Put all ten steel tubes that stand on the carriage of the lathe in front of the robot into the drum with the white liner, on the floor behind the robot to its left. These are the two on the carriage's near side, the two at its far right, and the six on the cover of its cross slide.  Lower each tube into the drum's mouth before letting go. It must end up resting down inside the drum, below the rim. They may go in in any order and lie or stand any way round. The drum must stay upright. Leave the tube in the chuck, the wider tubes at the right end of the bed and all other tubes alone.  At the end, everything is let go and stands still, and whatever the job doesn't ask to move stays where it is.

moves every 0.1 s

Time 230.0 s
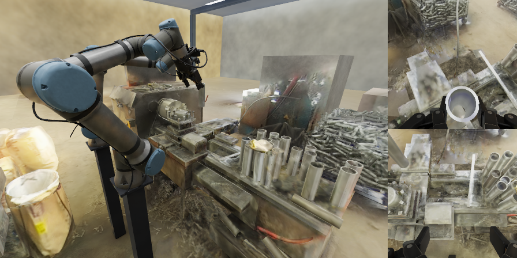C521 R503538487537587533565502424088 L515545572563577511518500402044

L446463518501494500490
L445463519501494500490
L445463518500494499490
L445463518500493499490
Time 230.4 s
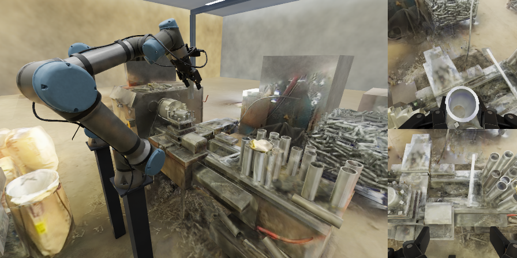C521 R503538487537587533565502424088 L495532579562577517526500403044

L446464517500493499490
L446464518500493500490
L446464518500493500490
L445463518500493500490
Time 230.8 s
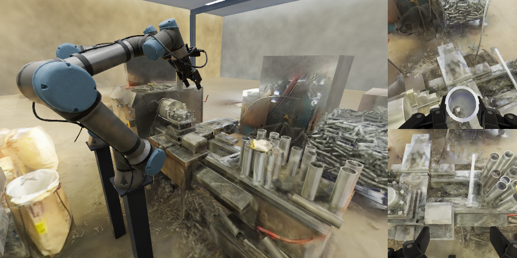C521 R503538487537587533565502424088 L475520586559577522535500406044

L446461518501492499490
L446462518501492499490
L446463518501492499490
L445462518500492499490
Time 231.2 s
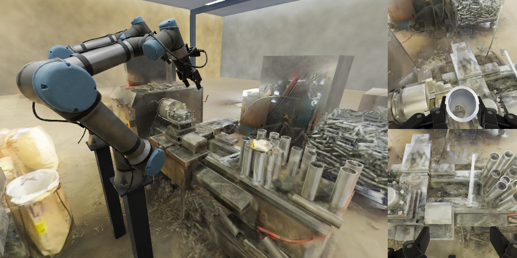C521 R503538487537587533565502424088 L455507592557577528544500410044

L445462517500492499490
L446462517500492500490
L446463517501492500490
L446463518501491500490
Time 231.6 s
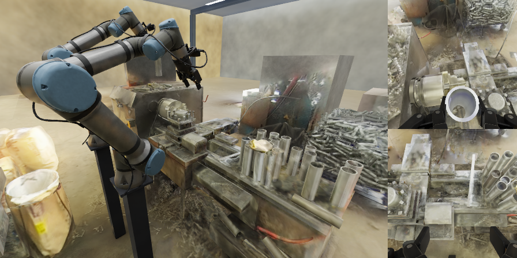C521 R503538487537587533565502424088 L435494599554577534553500415044

L445464518501491499490
L446463517500491499490
L446463517500491499490
L446463517500491500490
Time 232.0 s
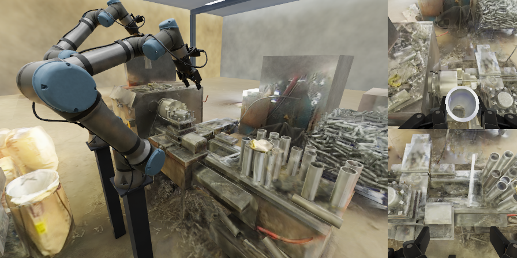C521 R503538487537587533565502424088 L415481605550577540563499422044

L445464517501491500490
L454469514501492500490
L463475512501493500490
L481486506500497500490
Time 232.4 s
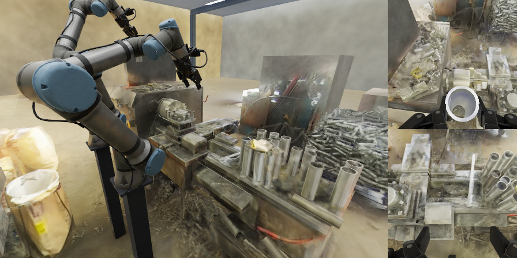C521 R503538487537587533565502424088 L399470610546577545570500429044

L492494503
hold
hold
hold
L498500504501499500490
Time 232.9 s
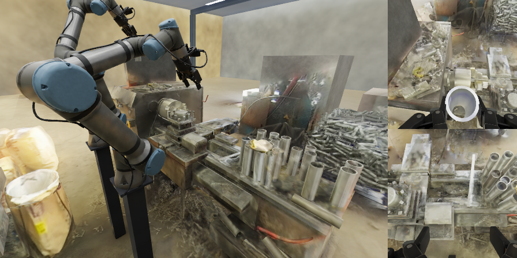C521 R503538487537587533565502424088 L399470611546577545570500429044

L492504516500496500490
L481512533498491501490
L468519549497486501490
L453527563496482501490
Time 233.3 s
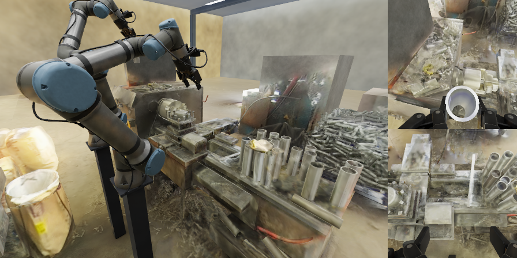C521 R503538487537587533565502424088 L393473621541578547576499436044

L437534572495479501490
L420541577493475502490
L403548577493472502490
L385554571492469501490
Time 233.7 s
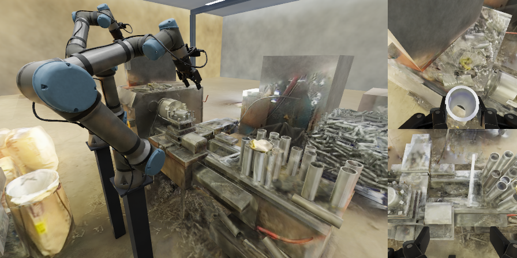C521 R503538487537587533565502424088 L360490651521583552594497466044

L368561560492467500490
L411540534494479500490
L403544523495478500490
L383553513494474499490
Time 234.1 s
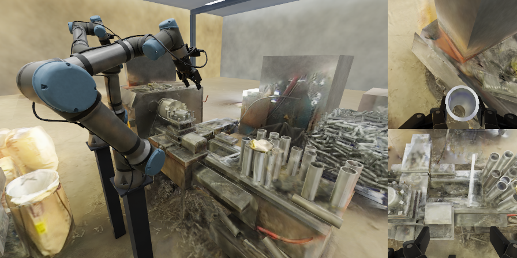C521 R503538487537587533565502424088 L322507665505587549600495498044

L395547509494476499490
L396548495494476498490
L382558480493473498490
L394552480494476499490
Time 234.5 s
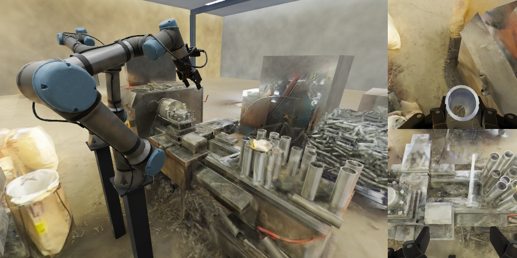C521 R503538487537587533565502424088 L278528663491591541594494532044

L401552466494476498490
L394559448494473497490
L406552451495476498490
L418551442495478497490
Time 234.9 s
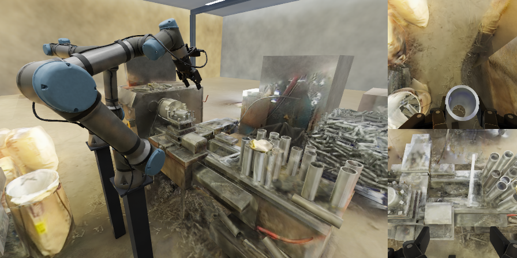C521 R503538487537587533565502424088 L245546647483594531581495559044

L417556427495475497490
L427550433495477497490
L442547431496479497490
L446551420496477496490
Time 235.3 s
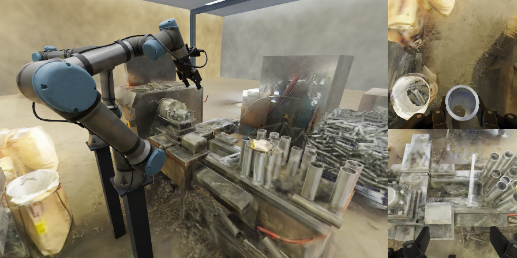C521 R503538487537587533565502424088 L219564622480596520561496579044

L434567388494470495490
L453560396495473495490
L467553405496477496490
L479545417497480496490
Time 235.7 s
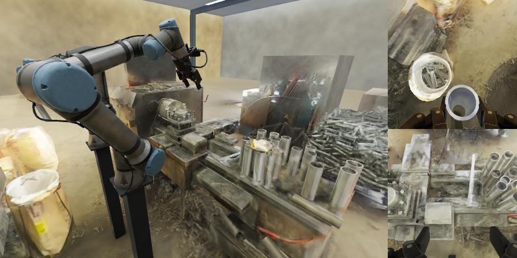C521 R503538487537587533565502424088 L202586585481598507531499595044

L488536432498484497490
L494526450498488497490
L497516470499493498490
L499507487500497499490
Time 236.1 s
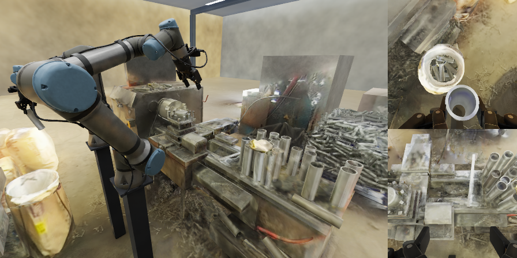C521 R503538487537587533565502424088 L199595568483599503518500598044

L500502497
hold
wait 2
L497503499
L488514496
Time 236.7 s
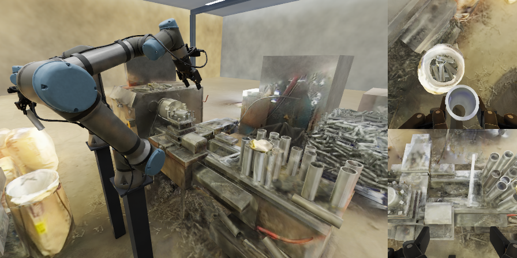C521 R503538487537587533565502424088 L199596568483599503517500598044

L475530491500499500490
L463548486500497500490
L455564483500496500490
L452580479500496500490
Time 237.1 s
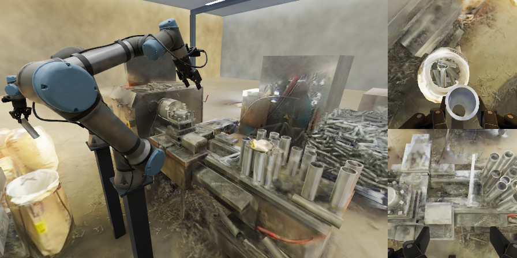C521 R503538487537587533565502424088 L185614563483598503514500599044

L453594476499496500490
L459606474499496500490
L466616475500495500490
L477621475500495500490
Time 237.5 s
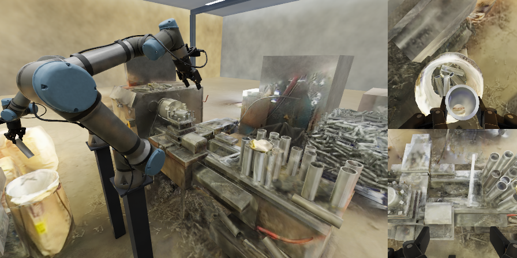C521 R503538487537587533565502424088 L171653554482598501509500600044

L487623476500495500490
L499621478500496499490
L509615481500496499490
L517606486500496499490
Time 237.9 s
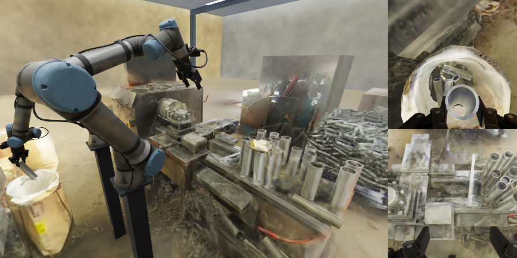C521 R503538487537587533565502424088 L171696547483599500504500600043

L521592489500496500490
L522575492500497500490
L519555494
L513534497
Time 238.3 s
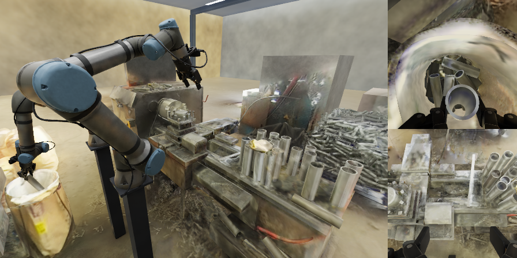C521 R503538487537587533565502424088 L178722544483599500500500600043

L506515498
L502504500
hold
hold
hold
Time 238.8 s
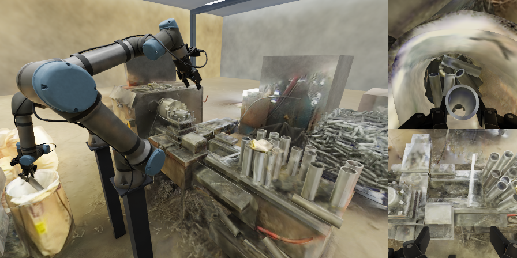C521 R503538487537587533565502424088 L179724544483599500500500600043

L500499500500499500540
L500498500500499500540
L500485500500499500540
L500473500500500500536
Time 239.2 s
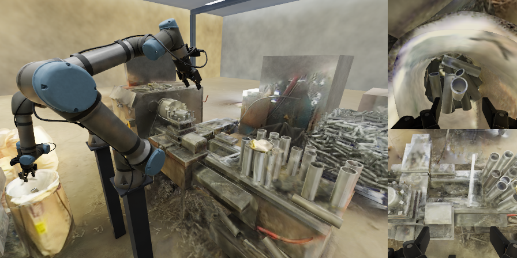C521 R503538487537587533565502424088 L179722544483599500499500600071

L500453500500500500522
L500444500500500500510
L500434500
L500433500
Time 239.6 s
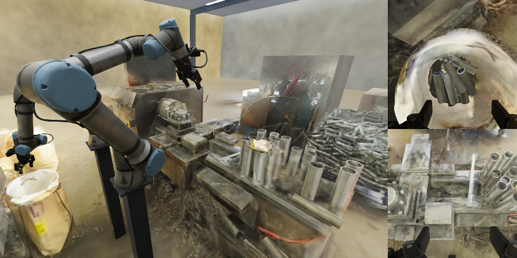C521 R503538487537587533565502424088 L179701544483599500499500600087

L500432500
L500432500
L500432500
L500432500
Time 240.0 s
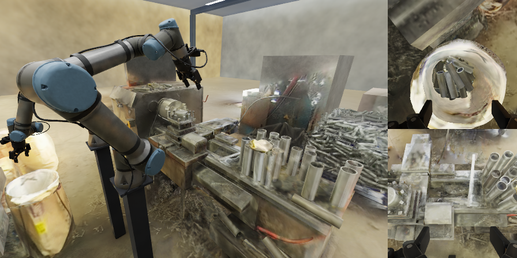C521 R503538487537587533565502424088 L179677544483599500499500600087

L500433500
L500433500
L501439500
L500445500
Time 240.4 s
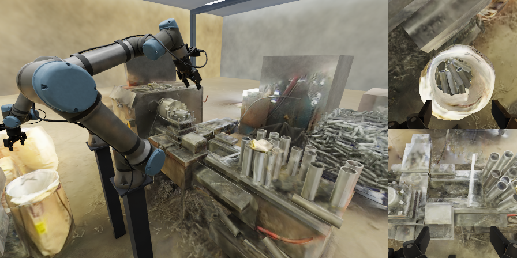C521 R503538487537587533565502424088 L179654544483599500499500600087

L500461500
L499471500
L500486500
L499493500
